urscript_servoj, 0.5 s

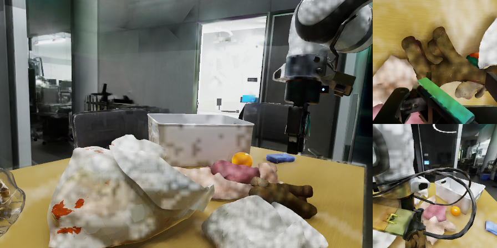R joints -5 -41 -18 -154 -7 112 -28, 297 -114 155, -4 12 -99, -19 97 13, 72. Camera 84 489 294, 68 -72 -15, -72 -69 5
servoj([-0.0896, -0.7072, -0.3104, -2.6894, -0.1223, 1.9488, -0.4843])
rq_move(44)

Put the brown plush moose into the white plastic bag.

servoj([-0.0911, -0.6507, -0.4555, -2.8141, -0.3517, 2.2173, -0.8640])
rq_move(101)
